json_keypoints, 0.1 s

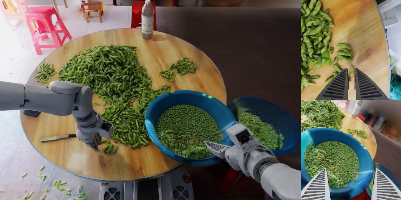R 363 -259 231, 76 2 -65, 34 -86 37, 119. L 422 220 46, 0 1 -100, -94 35 0, 17. Camera 37 20 825, 63 -4 -77, -3 -100 3
{"right": {"points": [272.0, -261.8, 309.5, 338.9, -199.2, 205.5, 386.6, -318.9, 256.5]}, "left": {"points": [421.7, 218.9, 166.4, 404.6, 226.1, 46.5, 439.2, 213.3, 46.4]}}

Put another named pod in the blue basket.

{"left": {"points": [419.4, 221.6, 161.5, 401.1, 228.9, 41.6, 437.1, 215.6, 41.4]}}
